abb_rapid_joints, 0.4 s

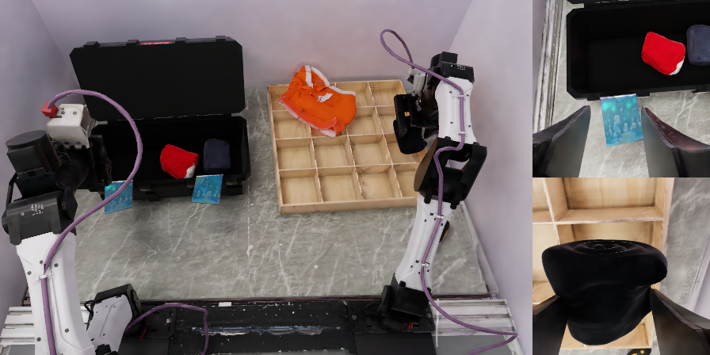R joints -15 136 135 -73 -5 -17, 474 -430 110, 28 1 -96, 4 -100 0, 75. L joints 17 50 65 -46 15 9, 262 344 294, 87 0 -49, -1 -100 -1, 50. Camera -180 16 949, 52 -3 -85, -2 -100 2
T_ROB_R: MoveAbsJ [-15.2,136.4,134.7,-73.2,-4.9,-16.9], vmax, fine, tool0;
T_ROB_R: g_MoveTo 74.6;
T_ROB_L: MoveAbsJ [16.8,50.0,65.4,-45.6,14.7,9.2], vmax, fine, tool0;
T_ROB_L: g_MoveTo 49.5;

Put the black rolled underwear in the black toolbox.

T_ROB_R: MoveAbsJ [-15.4,133.9,135.7,-74.9,-5.0,-17.1], vmax, fine, tool0;
T_ROB_R: g_MoveTo 63.5;
T_ROB_L: g_MoveTo 49.7;
